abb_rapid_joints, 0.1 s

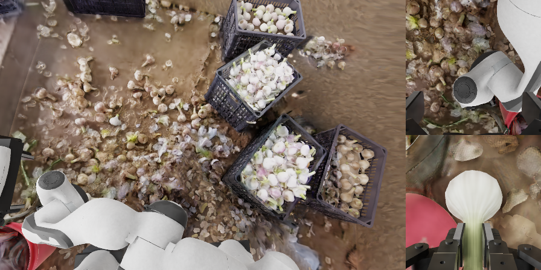R joints 55 71 19 -70 20 148 -26, 228 479 77, -34 36 -87, 33 -82 -47, 15. L joints 1 -39 0 -128 1 87 46, 325 266 629, -3 2 -100, -100 1 3, 85. Camera 307 -27 1067, 24 -14 -96, -4 -99 14
T_ROB_R: MoveAbsJ [54.9,71.1,18.8,-70.3,19.8,147.8,-26.2], vmax, fine, tool0;
T_ROB_R: g_MoveTo 14.6;
T_ROB_L: MoveAbsJ [0.7,-39.4,0.2,-128.5,0.9,87.1,46.0], vmax, fine, tool0;
T_ROB_L: g_MoveTo 85.0;

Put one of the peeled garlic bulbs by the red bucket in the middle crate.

T_ROB_R: MoveAbsJ [52.9,65.0,19.3,-76.3,20.4,147.4,-26.5], vmax, fine, tool0;
T_ROB_R: g_MoveTo 0.3;
